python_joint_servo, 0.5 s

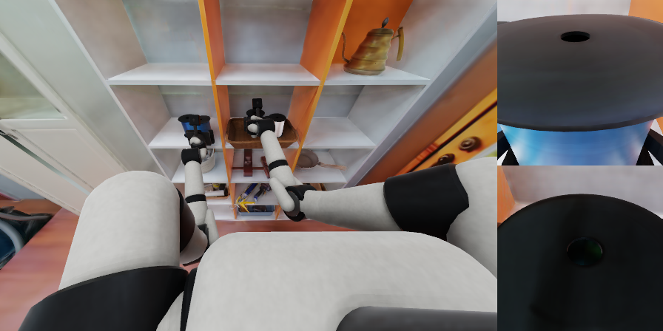R joints -13 -28 -10 -84 -15 43 10, 730 25 -219, 91 8 -41, 9 -100 0, 77. L joints 0 1 14 -110 -2 31 -15, 681 287 -244, 98 1 -20, 1 -100 0, 76. Torso joints 638. Base. Camera 62 62 148, 70 0 -72, 0 -100 0
right.servo_j([-0.235, -0.495, -0.176, -1.465, -0.255, 0.744, 0.179])
right.gripper.move(0.077)
left.servo_j([0.003, 0.018, 0.251, -1.927, -0.030, 0.546, -0.257])
left.gripper.move(0.076)
torso.move(0.638)
base.move(0.000, 0.000, 0.000)

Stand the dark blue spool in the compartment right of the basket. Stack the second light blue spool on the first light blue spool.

right.servo_j([-0.172, -0.404, -0.266, -1.853, -0.291, 1.038, 0.017])
right.gripper.move(0.060)
left.servo_j([-0.101, 0.031, 0.267, -2.053, -0.014, 0.759, -0.263])
left.gripper.move(0.060)
